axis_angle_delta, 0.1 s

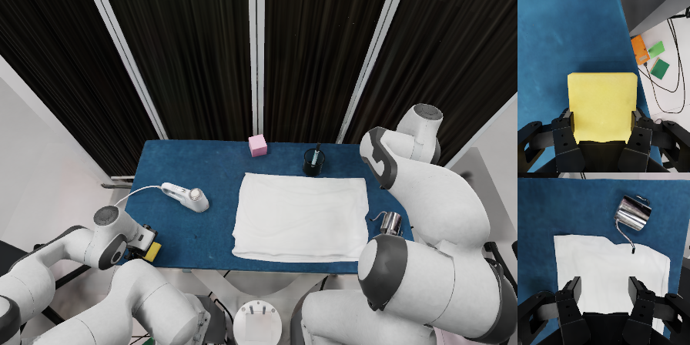R 441 -411 271, 0 0 -100, -100 -5 0, 55. L 221 439 29, 1 -1 -100, -96 29 -1, 55. Camera -94 -24 1147, 52 4 -85, 6 -100 -1

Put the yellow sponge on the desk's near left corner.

right position: 0.0 0.0 0.0; rotation: -0.34 0.11 -0.93 0.1; gripper: 5.5
left position: 0.5 1.1 -0.9; rotation: 0.60 0.08 0.80 1.4; gripper: 1.5
